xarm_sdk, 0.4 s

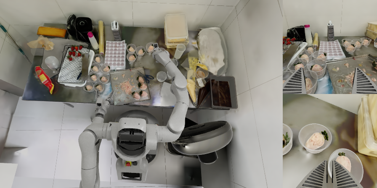R 799 -167 69, 61 -3 -79, 25 -94 24, 12. L 340 260 177, 93 1 -37, 0 -100 -2, 119. Camera -40 -36 1334, 30 0 -95, 5 -100 2
right.set_servo_cartesian([798.9, -167.1, 69.0, 163.4, -34.6, 24.7])
right.set_gripper_position(86)
left.set_servo_cartesian([340.4, 259.5, 176.6, -177.3, -68.5, -2.5])
left.set_gripper_position(844)

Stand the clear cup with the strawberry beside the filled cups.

right.set_servo_cartesian([757.4, -167.5, 118.7, 164.0, -34.3, 24.4])
right.set_gripper_position(100)
